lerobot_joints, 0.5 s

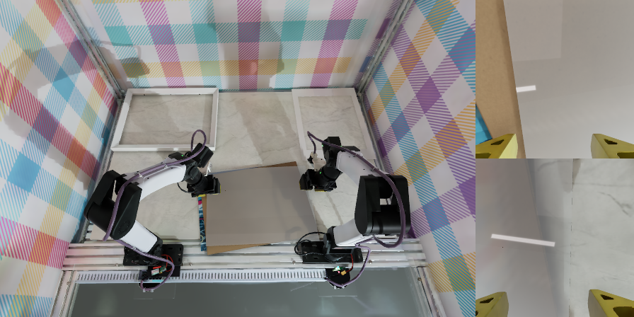R joints 0 86 46 -51 -16 -1, 225 -260 39, -1 28 -96, 1 -96 -28, 47. L joints -33 90 50 -41 13 -35, 216 118 38, -1 -27 -96, 2 -96 27, 45. Camera -160 -3 951, 50 1 -87, -1 -100 -2
{"right_j1.pos": 0.0, "right_j2.pos": 85.8, "right_j3.pos": 46.1, "right_j4.pos": -51.1, "right_j5.pos": -16.5, "right_j6.pos": -1.2, "right_grip.pos": 50, "left_j1.pos": -32.8, "left_j2.pos": 89.6, "left_j3.pos": 50.1, "left_j4.pos": -41.2, "left_j5.pos": 13.2, "left_j6.pos": -35.0, "left_grip.pos": 48}

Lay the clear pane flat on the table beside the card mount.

{"right_j1.pos": 1.8, "right_j2.pos": 87.7, "right_j3.pos": 43.4, "right_j4.pos": -44.6, "right_j5.pos": -16.1, "right_j6.pos": 1.0, "right_grip.pos": 50, "left_j1.pos": -32.5, "left_j2.pos": 91.0, "left_j3.pos": 47.0, "left_j4.pos": -36.9, "left_j5.pos": 13.1, "left_j6.pos": -34.6, "left_grip.pos": 48}
